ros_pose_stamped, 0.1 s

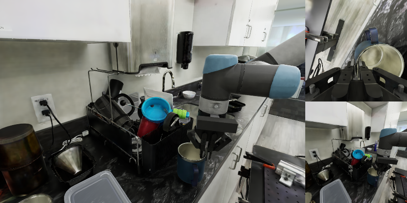R 422 280 270, 0 0 -100, 86 50 1, 6. Camera 282 675 588, 64 -68 -34, -73 -69 0
pose: {position: {x: 0.4219, y: 0.2800, z: 0.2697}, orientation: {x: 0.498, y: 0.867, z: 0.003, w: 0.001}}
gripper: {position: 0.0059}

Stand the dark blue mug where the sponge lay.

pose: {position: {x: 0.4215, y: 0.2795, z: 0.2619}, orientation: {x: 0.498, y: 0.867, z: 0.001, w: 0.000}}
gripper: {position: 0.0000}
